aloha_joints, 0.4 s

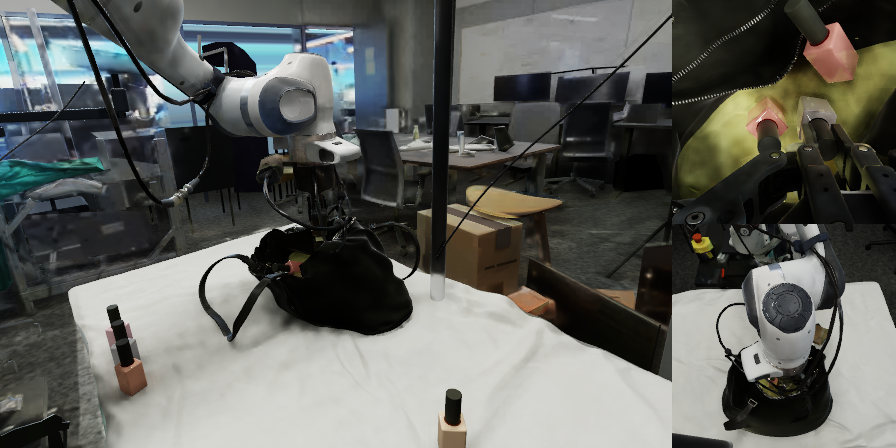R joints 11 35 4 -89 -2 125 41, 684 165 109, 0 0 -100, 46 89 0, 17. Camera 322 -468 395, 51 80 -32, 83 -55 -5
[0.184, 0.616, 0.064, -1.554, -0.043, 2.188, 0.719, 0.19]

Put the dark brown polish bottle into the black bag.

[0.187, 0.643, 0.063, -1.515, -0.043, 2.166, 0.718, 0.00]
